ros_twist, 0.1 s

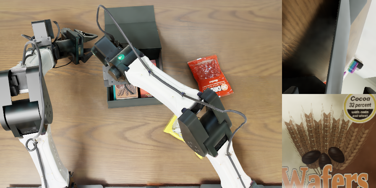R 382 83 74, 30 1 -96, 8 -100 2, 89. L 508 195 75, 46 -76 -46, 58 -13 81, 48. Camera 34 47 903, 33 -2 -95, -1 -100 2

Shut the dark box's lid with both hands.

right_twist: {linear: {x: 0.009, y: -0.040, z: 0.088}, angular: {x: 0.39, y: 0.08, z: -0.13}}
right_gripper: {position: 0.089}
left_twist: {linear: {x: 0.000, y: 0.000, z: 0.000}, angular: {x: 0.00, y: 0.00, z: 0.00}}
left_gripper: {position: 0.049}
